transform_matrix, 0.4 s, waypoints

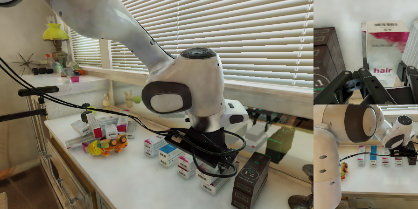R 632 -245 66, 34 2 -94, -1 100 2, 44. Camera 215 -469 388, 63 72 -28, 75 -66 -2
matrix: -0.940 -0.010 0.342 0.632 -0.003 1.000 0.020 -0.245 -0.342 0.018 -0.939 0.066; gripper: 0.044

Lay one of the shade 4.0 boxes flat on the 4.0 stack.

matrix: -0.929 -0.022 0.369 0.639 -0.020 1.000 0.009 -0.251 -0.369 0.001 -0.929 0.076; gripper: 0.005
